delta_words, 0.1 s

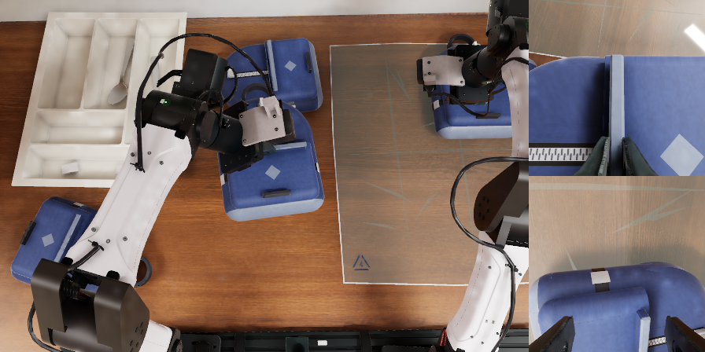R 360 770 452, -7 96 26, -1 -27 96, 57. L -4 686 285, 63 77 11, 15 2 -99, 9. Camera 896, -2 95 32, 100 2 0

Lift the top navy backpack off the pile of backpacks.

R left 31 up 17 near 7 tipaway 1 open 1 L right 3 down 6 near 28 tipnear 1 cw 9 tipright 3 close 9
